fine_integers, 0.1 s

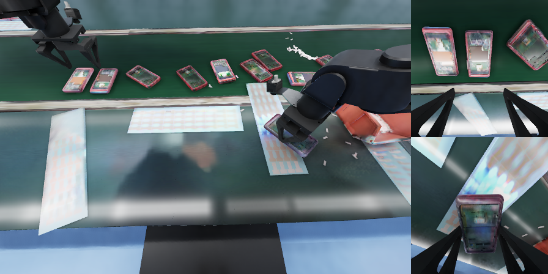R 429 -188 46, 0 0 -100, 66 -75 0, 62. L 635 390 93, 0 0 -100, 0 -100 0, 85. Base. Camera 220 27 385, 50 0 -87, 0 -100 0
42912,-18841,4642,29344,11083,6,6165,63543,39042,9348,31385,-12,37,8528,0,0,0

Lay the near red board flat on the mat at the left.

41647,-16660,5485,28924,12241,41,2026,63552,39031,9340,31384,-12,37,8609,0,0,-4
